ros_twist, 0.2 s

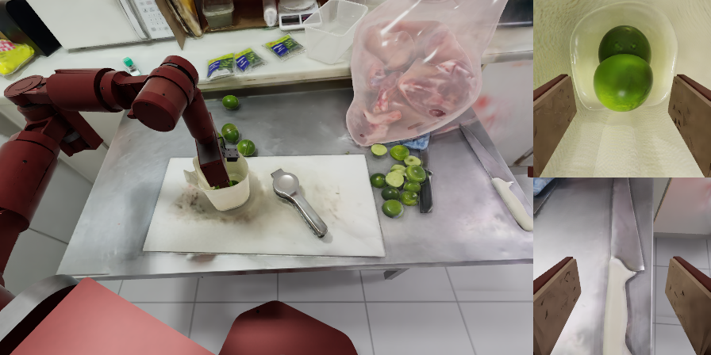R 679 -341 119, 56 30 -77, 48 -88 0, 49. L 418 320 98, 0 0 -100, -75 -66 0, 51. Base. Head 25 58. Camera 173 34 611, 46 30 -84, 42 -90 -9

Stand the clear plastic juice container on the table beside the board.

right_twist: {linear: {x: 0.000, y: 0.000, z: 0.000}, angular: {x: 0.00, y: 0.00, z: 0.00}}
right_gripper: {position: 0.048}
left_twist: {linear: {x: 0.000, y: 0.002, z: 0.158}, angular: {x: 0.00, y: 0.01, z: -0.02}}
left_gripper: {position: 0.051}
cmd_vel: {linear: {x: 0.000, y: 0.000}, angular: {z: 0.00}}
head: {pan: 0.00, tilt: 0.00}
